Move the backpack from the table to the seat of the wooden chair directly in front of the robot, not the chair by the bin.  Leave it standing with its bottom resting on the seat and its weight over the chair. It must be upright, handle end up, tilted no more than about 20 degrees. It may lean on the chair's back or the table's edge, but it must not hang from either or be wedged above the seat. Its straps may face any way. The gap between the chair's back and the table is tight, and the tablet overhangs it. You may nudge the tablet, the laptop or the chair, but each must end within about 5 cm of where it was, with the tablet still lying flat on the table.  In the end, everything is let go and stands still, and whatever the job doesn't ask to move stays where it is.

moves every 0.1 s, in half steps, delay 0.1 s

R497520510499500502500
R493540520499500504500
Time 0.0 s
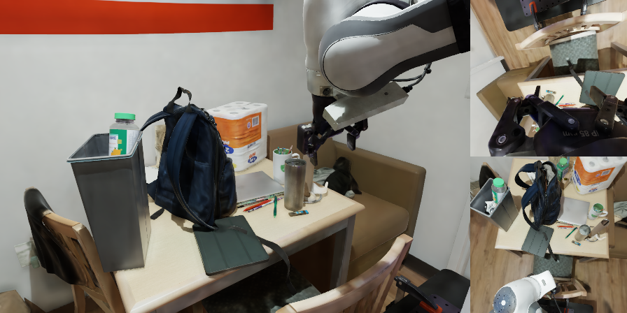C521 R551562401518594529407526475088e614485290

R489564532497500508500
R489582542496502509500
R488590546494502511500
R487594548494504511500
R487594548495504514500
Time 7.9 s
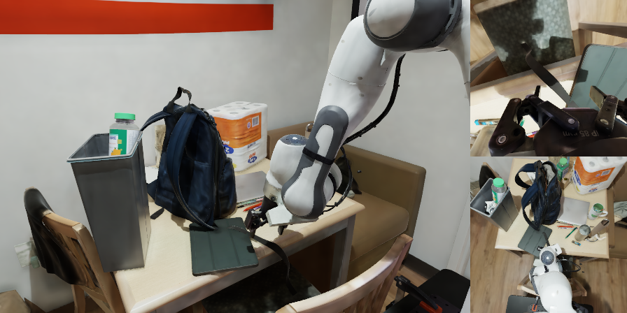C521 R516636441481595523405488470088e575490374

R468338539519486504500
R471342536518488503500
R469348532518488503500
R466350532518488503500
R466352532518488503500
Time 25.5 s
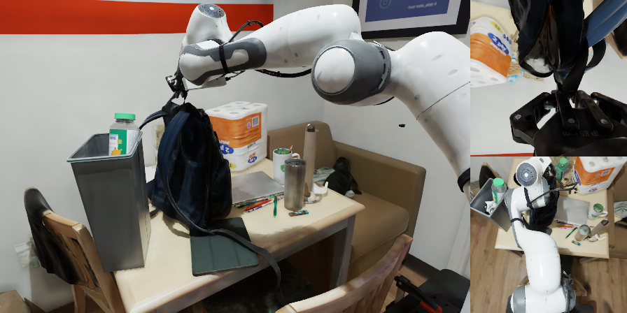C521 R449542510459570559418500443017e556514386

R536366469506508505490
R544340458506512505490
R537354458506508505490
R548344449508512503490
R557336443509516504490
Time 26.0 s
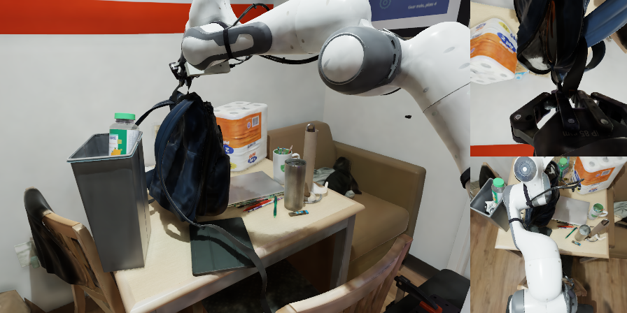C521 R455528508462570561415499448017e559508384

R548364449508512503490
R560358440510516503490
R573354432509522502490
R560378440509518502490
R571374425508522503490
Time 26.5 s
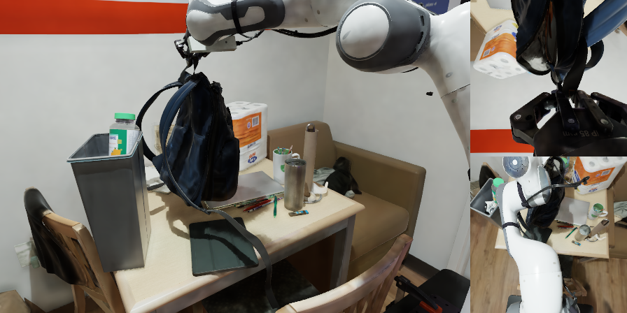C521 R464512503470568567409500459017e563498376

R582372417509526504490
R567392427509520504490
R567398423509520504490
R567406420508522503490
R571410418509524502490
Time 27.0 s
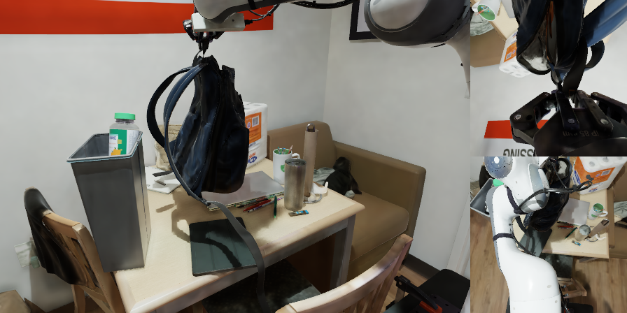C521 R476501496481568571403501474017e569489367

R576412412509526502490
R578412409510526503490
R581414408510526503490
R583420405510526503490
R585426403510526503490
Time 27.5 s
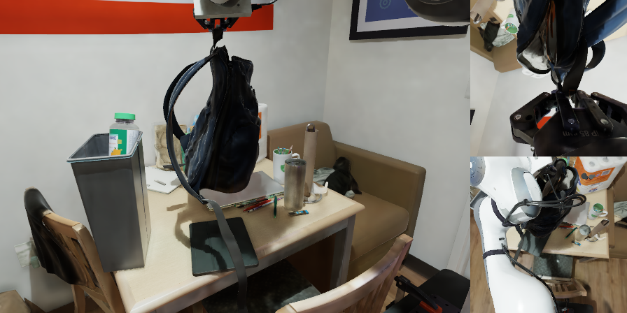C521 R489494485497567574400502494017e575482357

R583432402510528503490
R559440421510518503490
R557444420512518501490
R558448419512518501490
R567448413512522501490
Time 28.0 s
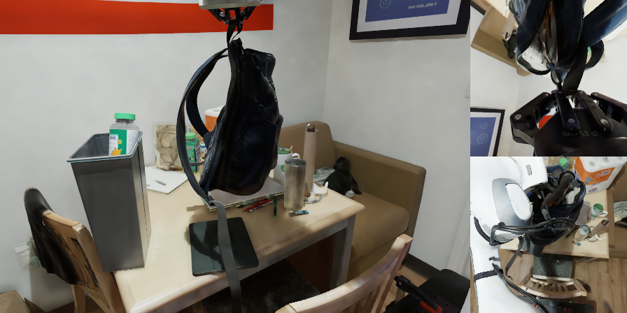C521 R502491474511567573401502513017e581477349

R552448424512516501490
R554446418512516501490
R556446415512518501490
R565446409513522500490
R550446423511516498490
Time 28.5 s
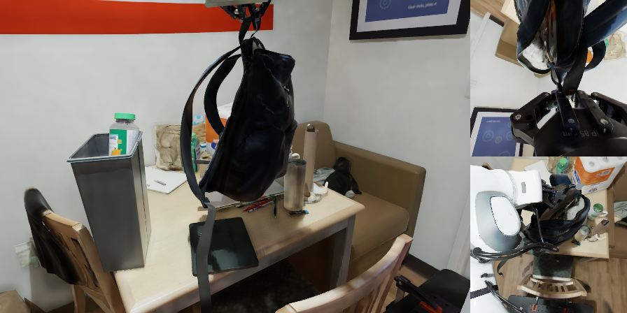C521 R513490463525567570405502531017e586475343

R553446422511516498490
R557446420511518498490
R566448415513522500490
R551448428513514500490
R554450428514514498490
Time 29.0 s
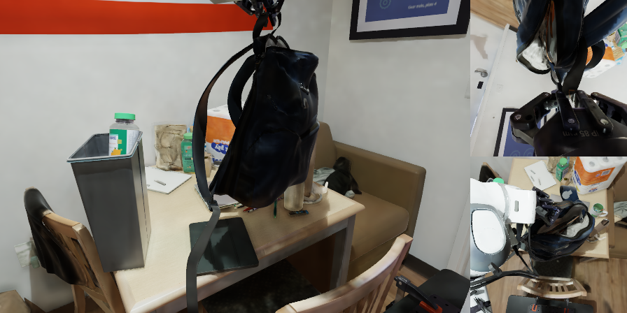C521 R524489452537567565412502548017e590474338

R559454424512518497490
R568456419512522497490
R573464419512524497490
R576470422512524497490
R573474429512520497490
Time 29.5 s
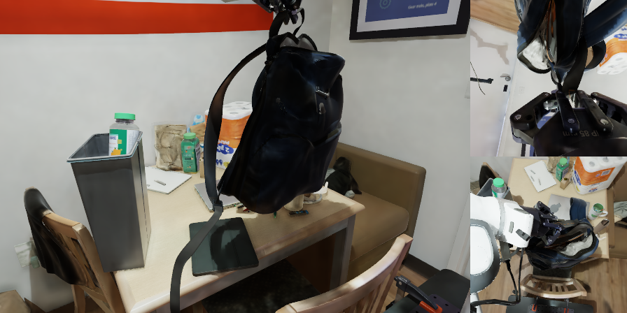C521 R536489441550566557423503564017e594473333

R575484436512520497490
R578494439511520496490
R572496444511518496490
R570510450510516497490
R569520454510516497490
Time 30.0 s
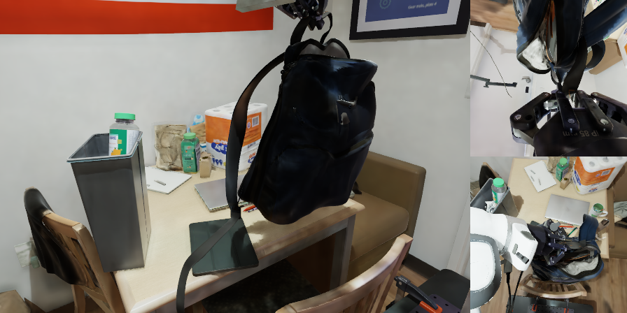C521 R549494433561564548436503577017e598473329

R561522458508514499490
R558534463507512500490
R552544467506508499490
R549546472504506501490
R544554478506504502490
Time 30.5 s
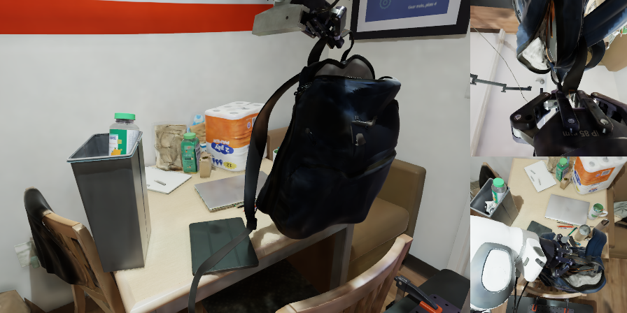C521 R559506429568562539448504585017e601473326

R538558486508502503490
R534562488508500503490
R524538488506496502490
R522538487506496502490
R521542488506496505490
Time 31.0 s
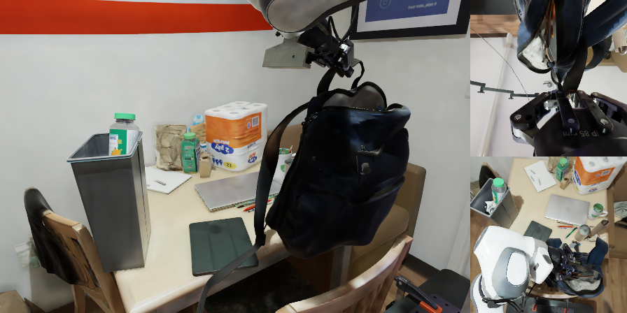C521 R565521428571561534454504589017e603473324

R518536489506494505490
R516538489506494505490
R513532490505494504490
R510524490505494504490
R506504489505492504490
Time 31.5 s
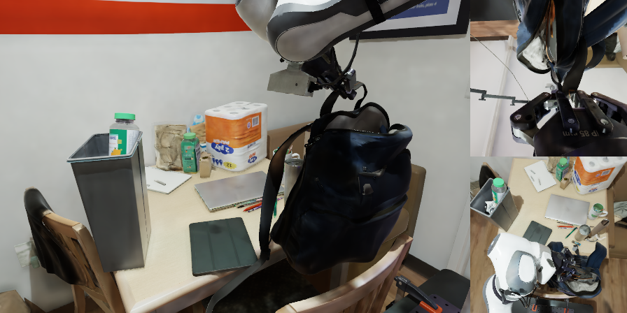C521 R568533428572561533456503590017e603473324

R502498491505492504490
R499494492505492504490
R499492492505492504490
R499492492505492504490
R500488493505492504490
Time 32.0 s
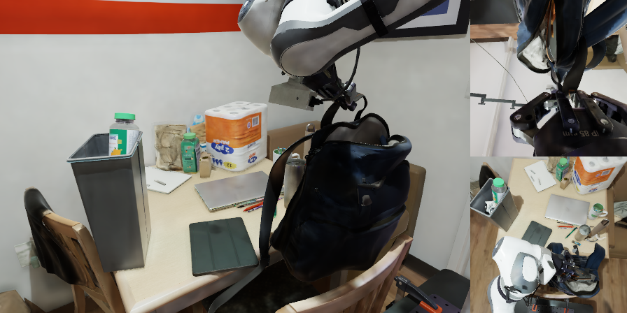C521 R569540428572561533456503590017e603473324

R499488494505492504490
R499486494505492504490
R498486493505492504490
R496482495505492504490
R496476495503492502490
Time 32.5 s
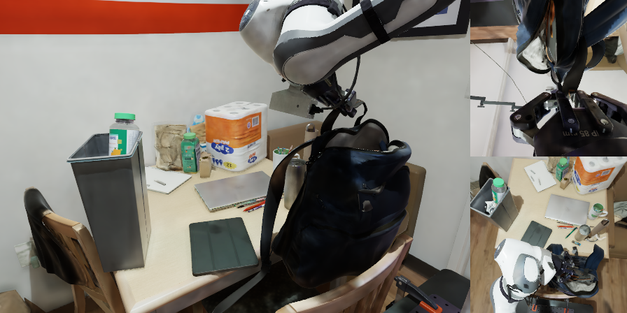C521 R569543427571562533456502590017e603473324

R496472495503492502490
R498468496503492502490
R496468495503492502490
R496468495503492502490
R498468496503492502490
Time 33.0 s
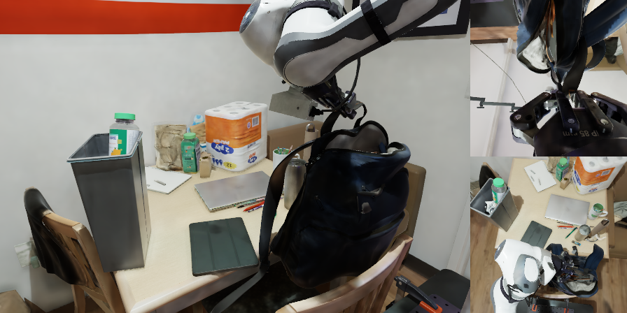C521 R569543427571562534456502590017e604474323

R499472494503492500490
R501480496501494498490
R501490498
hold
R503506502
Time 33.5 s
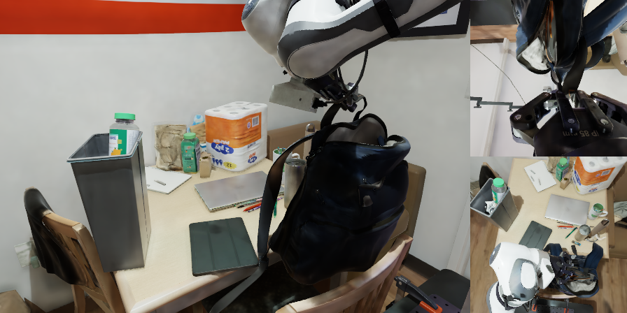C521 R568539426569562537453500588017e606474320

R502508504
R499504504
R498502506
R495500506
R495498506
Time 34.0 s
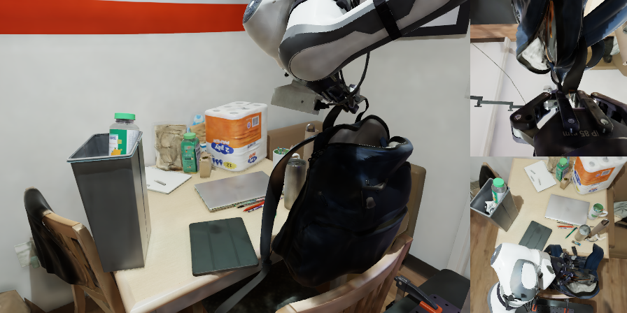C521 R569540426570562536453501588017e606474320

R495498506
R496498505
R496498505
R498496503
R498496503
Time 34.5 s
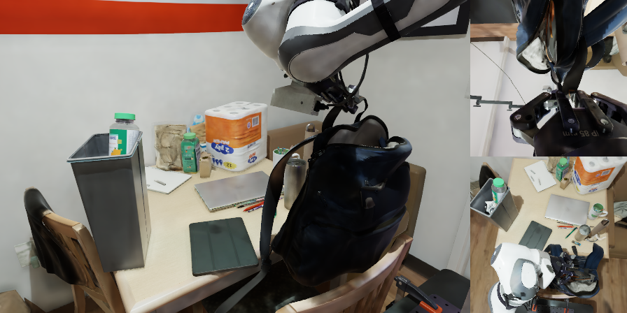C521 R569540427570561537453501588017e605474320

hold
hold
hold
hold
hold
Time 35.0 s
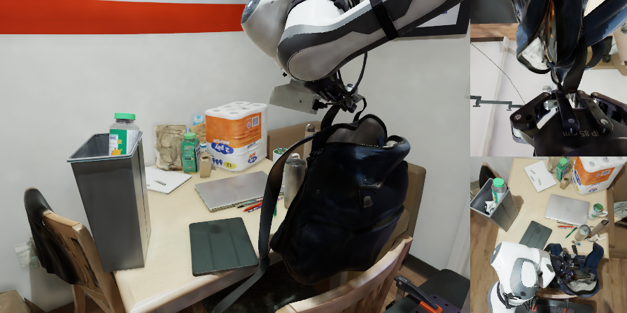C521 R568539427570562537453500588017e605474321

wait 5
R504506498
R508510499
R512516501500504500490
R514520501
R516522502
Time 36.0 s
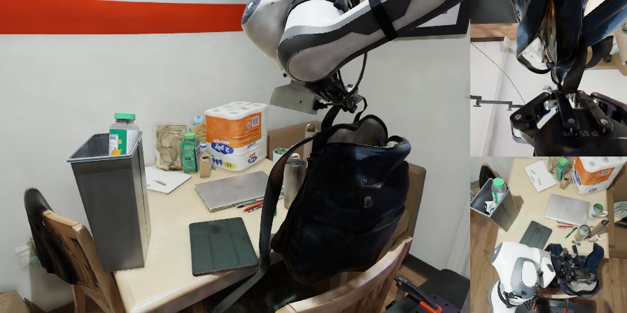C521 R569540428570561536453501588017e605474321

R516524502502504501490
R516526502
R515526504503504502490
R515526504
R511528506
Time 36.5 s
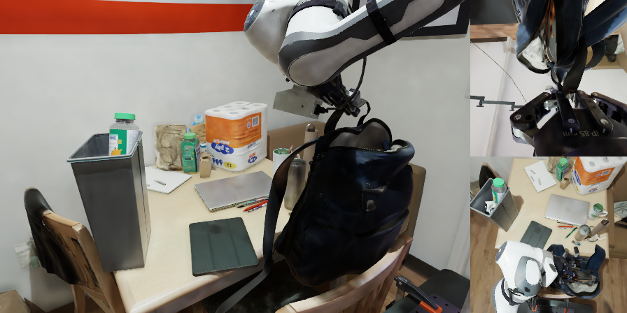C521 R571543428572561534456502590017e604474322

R506530505
R505532504
R503532502
R503532502
R503530502
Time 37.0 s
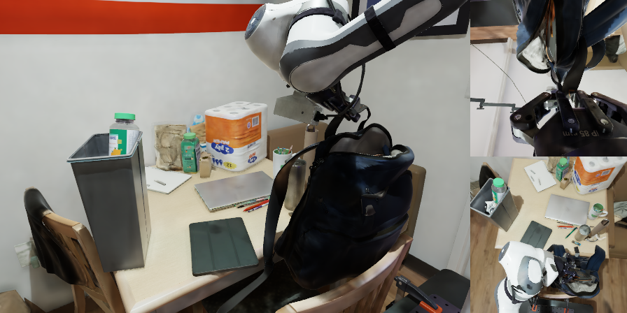C521 R571546428572561534456502590017e603474323

R503530502
R502530504
R502530504
R502530504
R502530504
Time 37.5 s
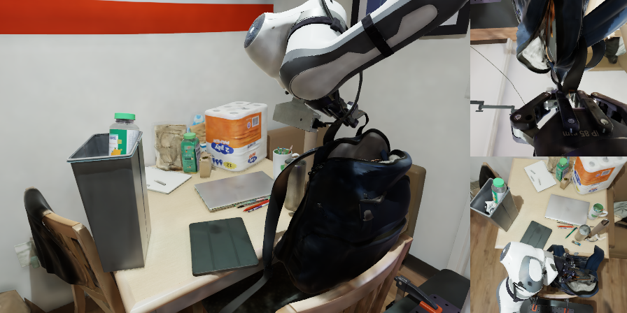C521 R571550429572561534456502590017e602473324

R502530504
R503526502
R504520501
R503514500
R504514498
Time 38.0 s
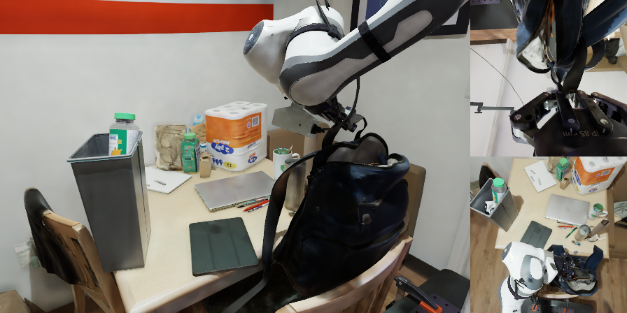C521 R571552429572561534456502590017e601473325

R504514498
R504514498
R502514497
R501512496
R500500500500500500490
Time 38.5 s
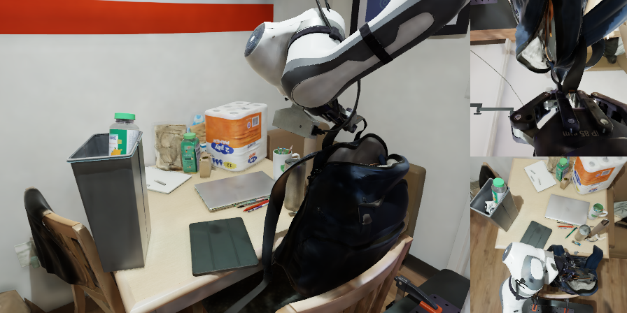C521 R571553430571561535456500590017e601473325

R500500500
R500490503
R500488503
R500488503
R487492500500500500490
R477496498500498500490
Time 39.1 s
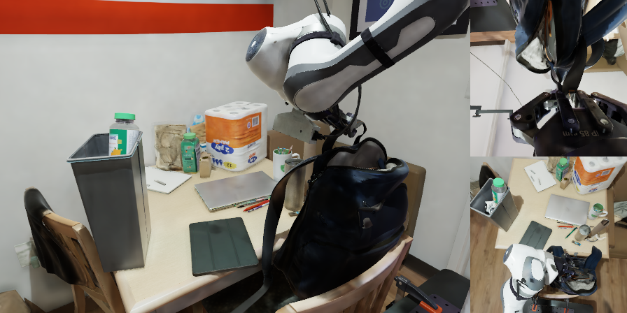C521 R571556429571561535456500590017e601473325

R458500489
R444504481
R430510470
R422512464497504500490
R417516461497506500490
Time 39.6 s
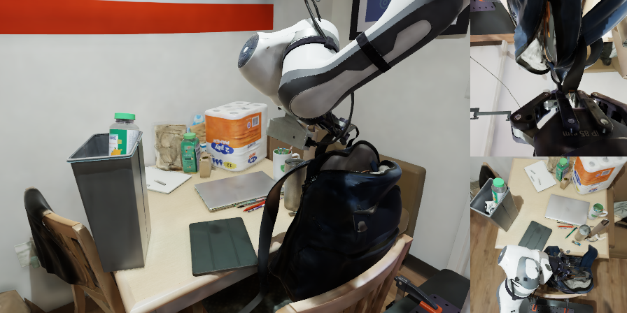C521 R564559427569561538453498588017e599473327

R414516458494510501490
R415520457494510498490
R415526457494510498490
R418536456494512498490
R422544454494512498490
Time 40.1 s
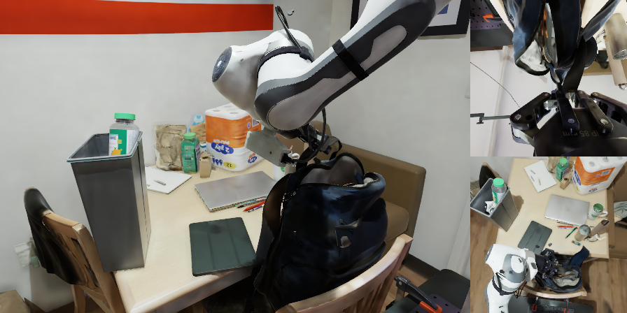C521 R551565420569562538454497589017e593473332

R433554453494512498490
R442562451492512497490
R457572450492512497490
R467578450492512497490
R480584453494510498490
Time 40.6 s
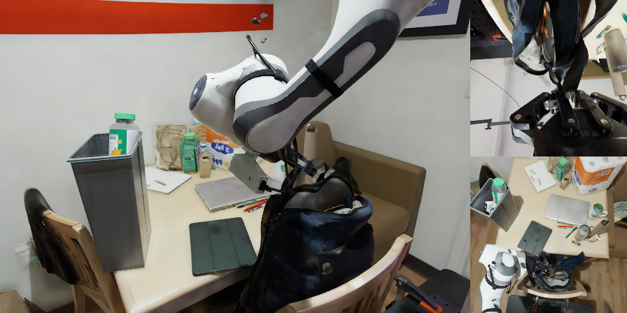C521 R543578412571562535457497590017e585475338

R488586453493510500490
R494562461494508498490
R506562459494508498490
R514562458497508498490
R512546464497506498490
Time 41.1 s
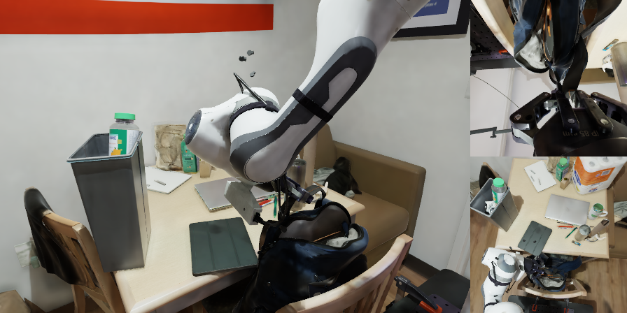C521 R542593408571562533460498592017e579477344

R516550469497506498490
R516554475495504496490
R514558491
R515562506
R515550506496504495490
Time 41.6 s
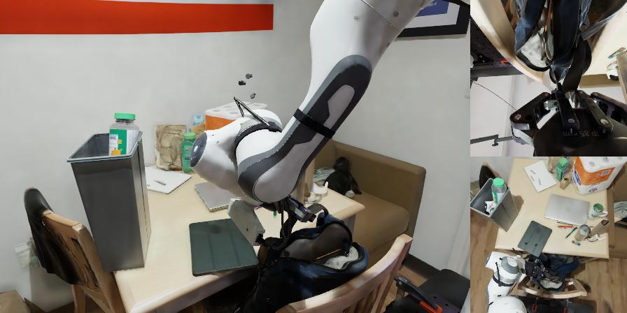C521 R543604406570563532460498592017e575479348

R511544516496506495490
R506532522496508495490
R501522526499508494490
R496516525499508494490
R494512521499508494490
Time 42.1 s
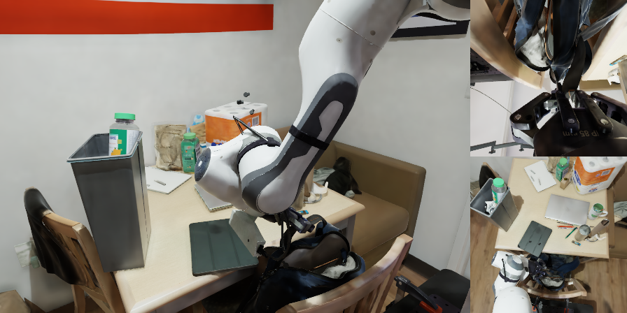C521 R543612409570564531461498592017e571482353

R495510516498508493490
R496506515498508493490
R498506513498508493490
R498504513499508494490e476514509
R499504512499508494490e477514508
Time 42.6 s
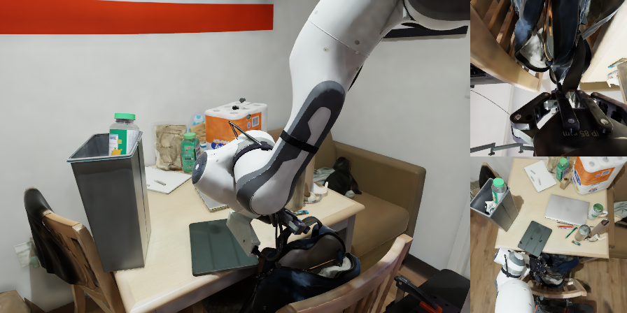C521 R541615413571564530463498593017e568484357

R504502505498506493490
R504502498498506493490
R506500495496506492490
R508500493496506492490
R508500493496506492490
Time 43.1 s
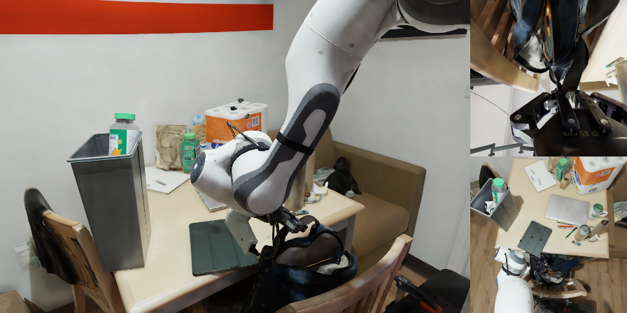C521 R541615414571564530463497593017e567485357

R509500492496506492490
R509500492496506492490
R510500490495506494490
R512498491496504495490
R510498493
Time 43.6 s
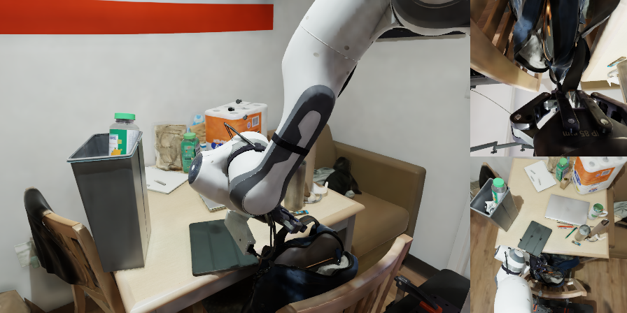C521 R541615414573562528465498594017e565486358

R509498494
R508498496
R505500496
R504500498
R504500498
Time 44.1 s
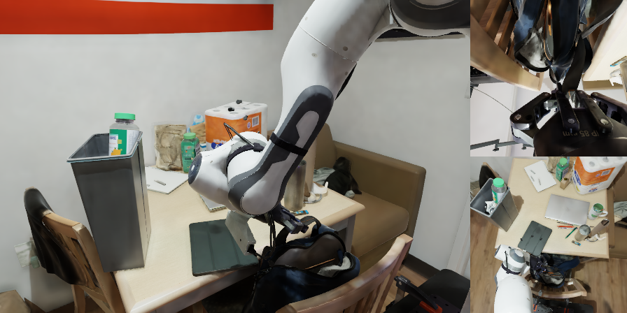C521 R541615413574562527466499594017e565486358

R504500498498498499540
R504500498498498499540
R504500498500498500540
R496506499499498504540
R488510499500498507540
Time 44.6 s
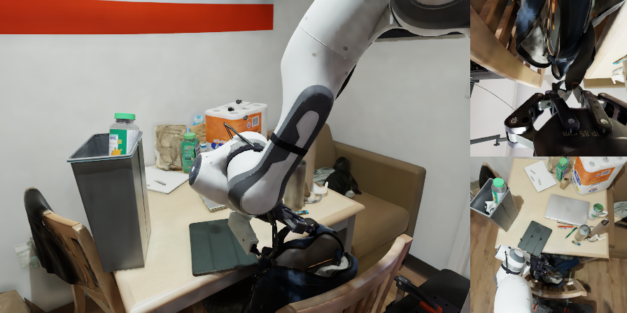C521 R543614413576560527466501594045e565486358

R488510499500498507540
R488512499500498507534
R491512498501498506525
R496508499499500504515
R498504499500500503506
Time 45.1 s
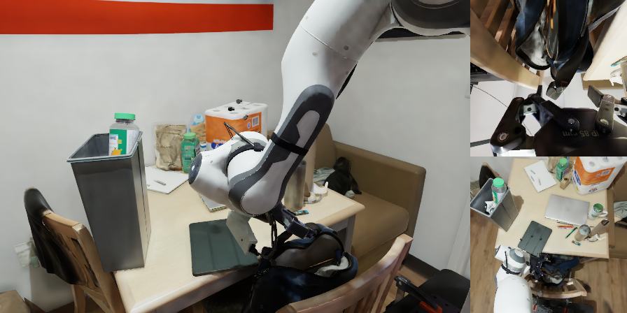C521 R542615413574562527465501594089e565486358

hold
hold
hold
hold
hold
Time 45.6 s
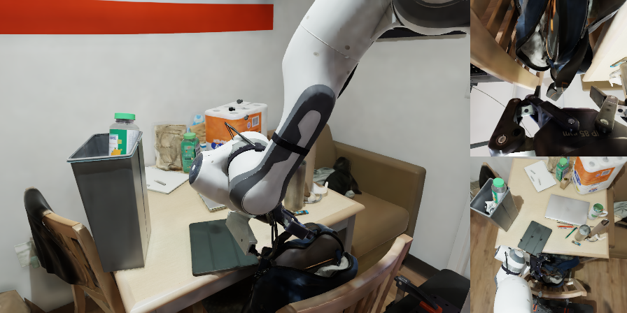C521 R542615413573562528465500594089e566485356

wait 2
R490472497
R476442492
R465412486
R457390480
R452382474
R452382474
R467416478495500496500
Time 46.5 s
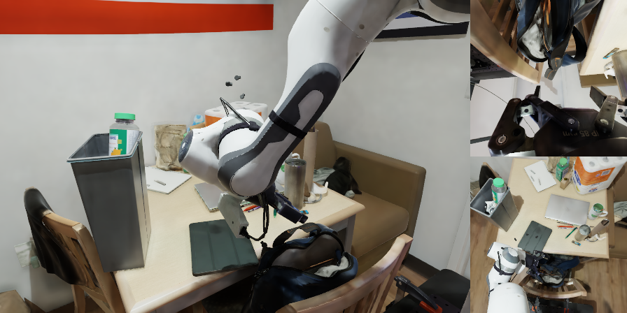C521 R535598412572563529465497594089e570482352

R479450484494500495500
R491480488494502495500
R496494489493502492500
R496498489493502492500
R494498491493502492500
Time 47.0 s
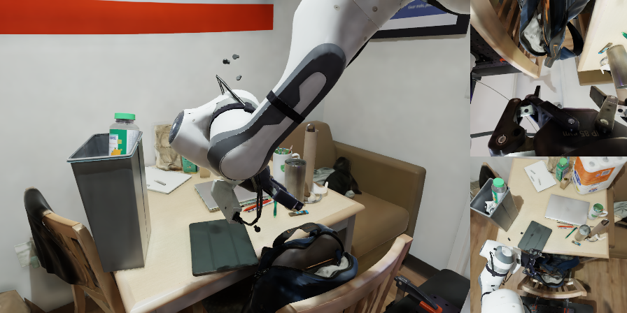C521 R534592411572563529465497594089e572480349

R490500493494502495500
R491502496
R491502498
R494502501
hold
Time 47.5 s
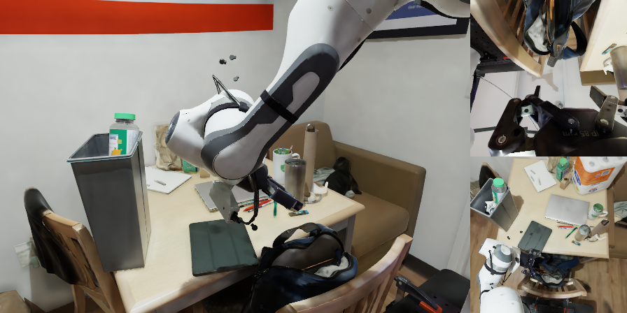C521 R532592410574562527466500594089e571481350

hold
hold
hold
hold
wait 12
R504502498
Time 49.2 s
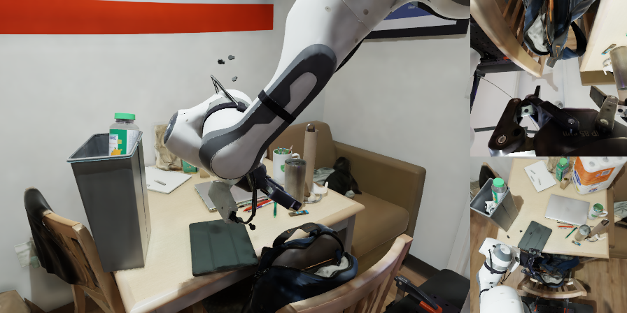C521 R532592410574562527466500594089e570481350

R504502498
R504502498
hold
hold
hold
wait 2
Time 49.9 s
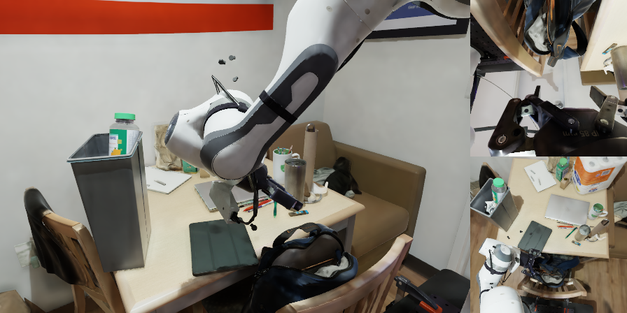C521 R533592410574562527466500594089e571481350

hold
hold
hold
hold
hold
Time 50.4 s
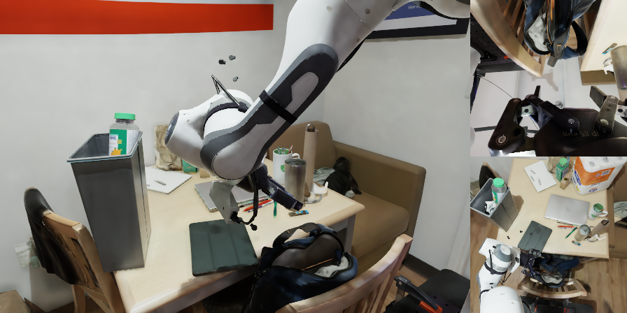C521 R533592410574562527466500594089e571481350

hold
hold
hold
hold
hold
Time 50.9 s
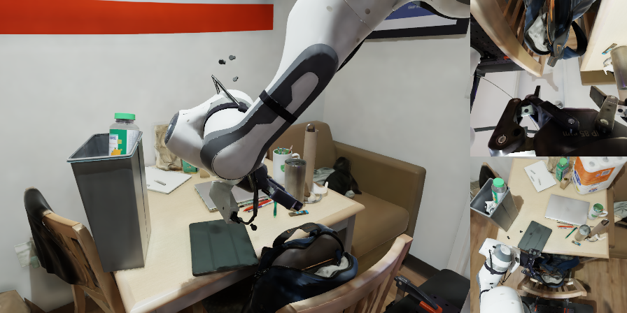C521 R533592410574562527466500594089e571481350

done
